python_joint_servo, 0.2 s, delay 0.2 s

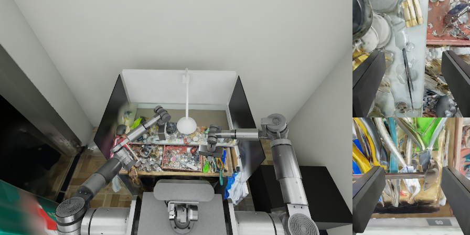R joints 7 86 -29 -80 90 68 -93, 470 -207 31, 18 -13 -98, 19 98 -10, 41. L joints -147 -101 143 -57 -40 98 39, 603 120 74, 3 -7 -100, -100 0 -3, 41. Camera -96 13 1143, 63 2 -77, 3 -100 0
right.servo_j([0.123, 1.503, -0.506, -1.395, 1.569, 1.189, -1.627])
right.gripper.move(0.041)
left.servo_j([-2.574, -1.761, 2.497, -1.002, -0.699, 1.708, 0.673])
left.gripper.move(0.041)

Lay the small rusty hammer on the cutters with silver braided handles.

right.servo_j([0.172, 1.445, -0.494, -1.483, 1.586, 1.178, -1.610])
right.gripper.move(0.040)
left.servo_j([-2.576, -1.760, 2.496, -0.996, -0.698, 1.708, 0.672])
left.gripper.move(0.040)
